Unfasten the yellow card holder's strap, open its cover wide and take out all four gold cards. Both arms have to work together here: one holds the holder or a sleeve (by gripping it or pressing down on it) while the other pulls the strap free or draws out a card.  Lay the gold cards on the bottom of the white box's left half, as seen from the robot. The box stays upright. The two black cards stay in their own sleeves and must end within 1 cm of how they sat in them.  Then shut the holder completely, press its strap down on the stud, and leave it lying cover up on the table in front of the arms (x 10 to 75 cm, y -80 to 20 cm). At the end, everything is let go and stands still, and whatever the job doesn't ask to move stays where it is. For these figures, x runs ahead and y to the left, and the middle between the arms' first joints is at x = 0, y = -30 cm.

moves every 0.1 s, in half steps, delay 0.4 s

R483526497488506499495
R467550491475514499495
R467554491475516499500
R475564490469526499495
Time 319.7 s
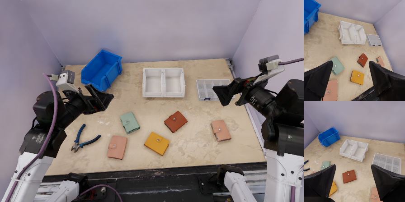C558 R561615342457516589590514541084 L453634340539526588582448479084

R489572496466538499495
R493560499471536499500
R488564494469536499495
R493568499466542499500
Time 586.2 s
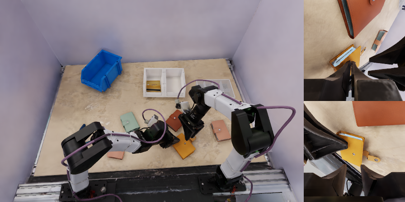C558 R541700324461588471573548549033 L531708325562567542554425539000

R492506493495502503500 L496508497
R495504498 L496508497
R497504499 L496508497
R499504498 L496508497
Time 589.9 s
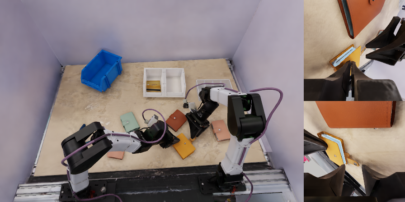C558 R550710330454581464569558543039 L531708325562567542554425539000

L496508497
L496508497
L496508497
L496508497
L496508497
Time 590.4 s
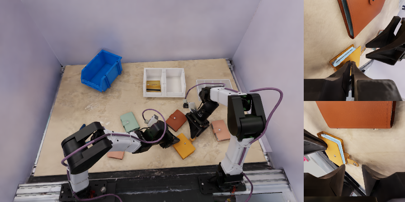C558 R550710330454581465569558544039 L531708325562567542554425539000

L496508497
L496508497
R497504499 L496508497
R492508497 L496508497
R488508494 L496508497
R486506489 L496508497
R483504488 L496508497
R478500486 L496508497
R480498490 L496508497
R486498493 L496508497
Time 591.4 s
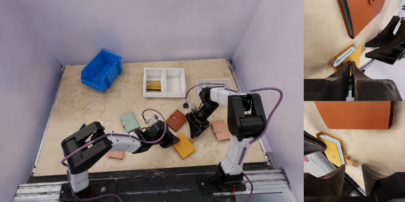C558 R550710330454581465568558544039 L531708325562567542554425539000

R488490497 L496508497
R488480497 L496508497
R483470493 L496508497
R477462489 L496508497
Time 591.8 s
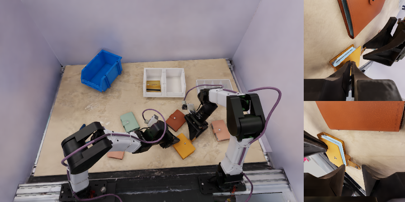C558 R549711328453581464568559543039 L531708325562567542554425539000

R470454483 L496508497
R465450477503504496500 L496508497
R464454471502504495500 L496508497
R467460469499506494500 L496508497
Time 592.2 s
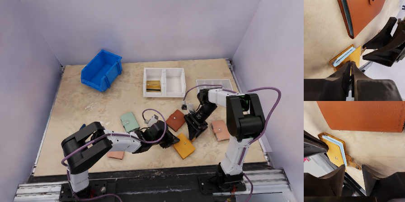C558 R548711328453581464568559544039 L531708325562567542554425539000

R471468472499506494500 L496508497
R481476478499506494500 L496508497
R483482479499506494500 L496508497
R484484481501506493500 L496508497
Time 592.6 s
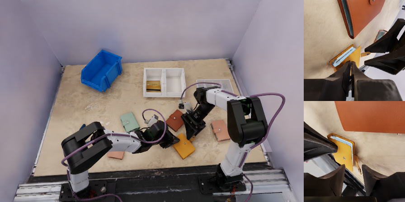C558 R544706327455583467568556547040 L531708325562567542554425539000

R482486482503504492500 L496508495
R481488483505504491500 L496508497
R482488486505504491500 L496508497
R486490489504504494500 L496508497
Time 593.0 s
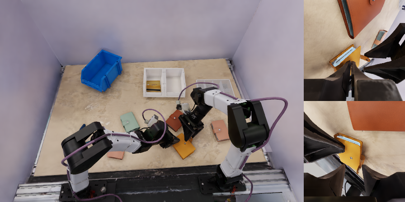C558 R541704324456583467569555546040 L531708325562567542554425539000

R487490491503504496500 L496508495
R489490490 L496508497
R489488490 L496508497
R489488490 L496508497
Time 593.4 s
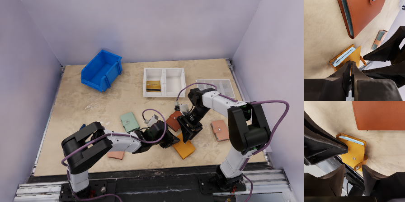C558 R540704323459585468571552547040 L531708325562567542554425539000

R489488490 L496508497
R489490492 L496508497
R492490493 L496508497
R495494494 L496508497
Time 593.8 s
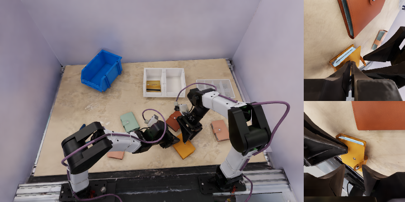C558 R540704323460586469572551547040 L531708325562567542554425539000

R496496495 L496508497
R498498496 L496508497
R498498496 L496508497
R498498496 L496508497
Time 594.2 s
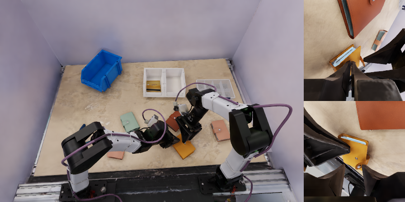C558 R539703322460587470573549548040 L531708325562567542554425539000

R498498496 L496508497
R498498496 L496508497
L496508497
L496508497
L496508497
L496508497
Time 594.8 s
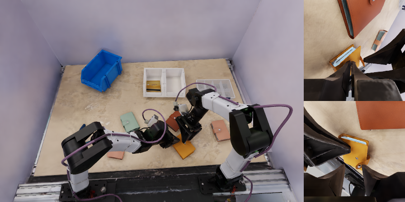C558 R538703322460587470573549547040 L531708325562567542554425539000

L496508497
L496508497
L496508497
R503502501 L496508497
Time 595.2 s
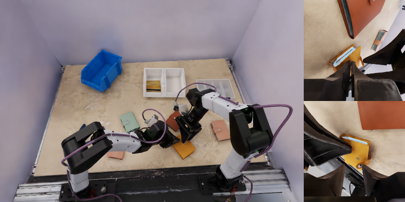C558 R538702322459586470573551546040 L531708325562567542554425539000

R499508498499500498488 L496508495
R496514497499500498488 L496508497
R493516495499500498488 L496508497
R489520496501500497495 L496508497
